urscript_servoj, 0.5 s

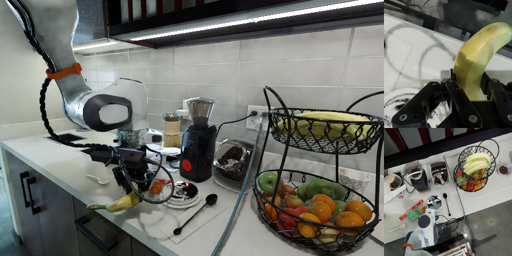R joints -12 -2 1 -160 0 158 -28, 372 -72 64, 0 0 -100, -27 96 0, 38. Camera 13 -479 402, 84 49 -22, 51 -86 3
servoj([-0.2126, -0.0263, 0.0226, -2.7884, 0.0059, 2.7630, -0.4807])
rq_move(145)

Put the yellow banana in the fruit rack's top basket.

servoj([-0.2122, -0.0185, 0.0231, -2.7827, 0.0057, 2.7650, -0.4793])
